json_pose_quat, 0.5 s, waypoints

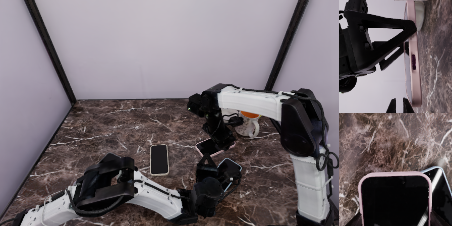R 318 -205 100, 12 -32 -94, -91 -41 2, 75. L 235 -137 108, 98 -18 -2, -2 -3 -100, 9. Camera -174 -5 666, 77 0 -64, -1 -100 -1
{"right": {"position": [0.318, -0.205, 0.100], "rotation": [0.103, 0.828, -0.533, 0.140], "gripper": 0.075}, "left": {"position": [0.235, -0.137, 0.108], "rotation": [0.440, -0.466, 0.540, -0.546], "gripper": 0.009}}

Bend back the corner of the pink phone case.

{"right": {"gripper": 0.055}, "left": {"position": [0.238, -0.137, 0.108], "rotation": [0.441, -0.466, 0.541, -0.544], "gripper": 0.008}}
